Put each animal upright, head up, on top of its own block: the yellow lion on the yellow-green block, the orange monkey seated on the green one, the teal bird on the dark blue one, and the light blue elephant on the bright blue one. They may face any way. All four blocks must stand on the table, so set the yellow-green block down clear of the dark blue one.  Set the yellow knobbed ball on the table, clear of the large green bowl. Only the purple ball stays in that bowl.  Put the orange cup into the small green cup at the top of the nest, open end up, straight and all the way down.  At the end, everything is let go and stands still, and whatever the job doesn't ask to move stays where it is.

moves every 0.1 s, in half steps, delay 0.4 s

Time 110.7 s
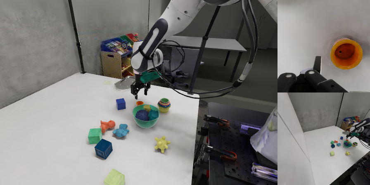C530 R505621445501600498423500437076e567481380

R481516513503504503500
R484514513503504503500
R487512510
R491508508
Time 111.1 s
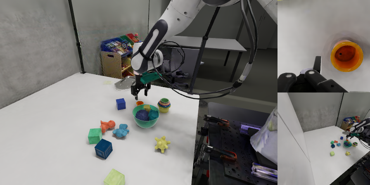C530 R505622444501600498422500437076e567482380

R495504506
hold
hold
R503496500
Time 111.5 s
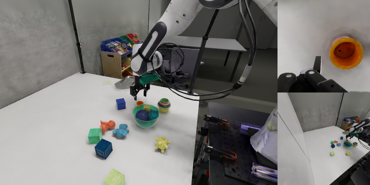C530 R503624446500600499421500438076e566484381

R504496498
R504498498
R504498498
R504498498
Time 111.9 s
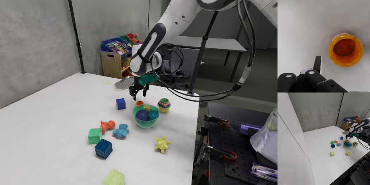C530 R502625446500600500421500438076e566485381

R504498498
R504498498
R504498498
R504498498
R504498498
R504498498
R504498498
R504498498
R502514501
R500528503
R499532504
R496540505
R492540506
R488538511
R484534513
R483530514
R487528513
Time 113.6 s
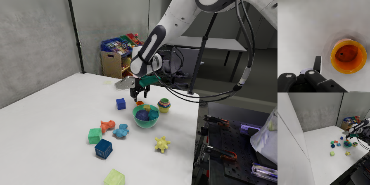C530 R504628445501600499421500438076e565486382

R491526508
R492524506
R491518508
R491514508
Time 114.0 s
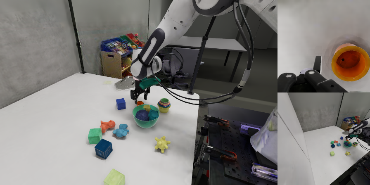C530 R504631445502600498421500438076e565488382

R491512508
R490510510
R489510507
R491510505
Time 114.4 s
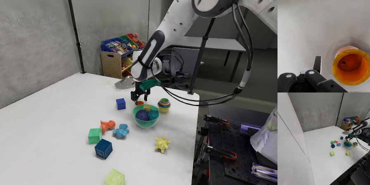C530 R504633445502600498421501438076e564489383

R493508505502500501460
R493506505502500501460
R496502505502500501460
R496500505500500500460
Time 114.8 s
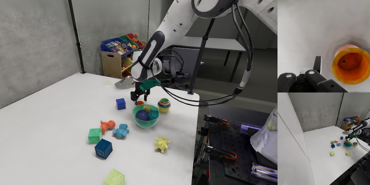C530 R504633445501600499421500438076e564490383

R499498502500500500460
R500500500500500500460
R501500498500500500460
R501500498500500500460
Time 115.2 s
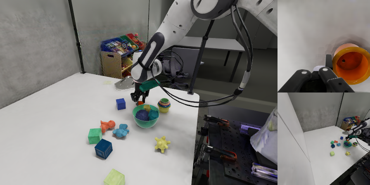C530 R503634446500600500421500438052e564491383

hold
hold
hold
hold
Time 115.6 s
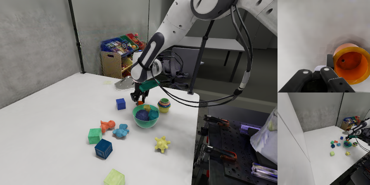C530 R503634446500600500421500438050e564491383

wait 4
R501476498
R501452498
R504424498
R511402493
R542402480500500500490
R574410470503500500490
R589428465504500501490
R603440463507498504490
R610448461509496505490
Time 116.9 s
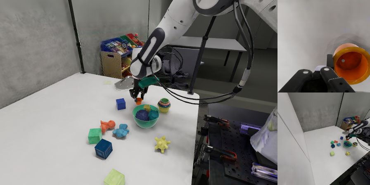C530 R501627448498600502421500439050e565487382

R614452459511496506490
R617452459511496506490
R618450458512496505490
R615450458512496505490
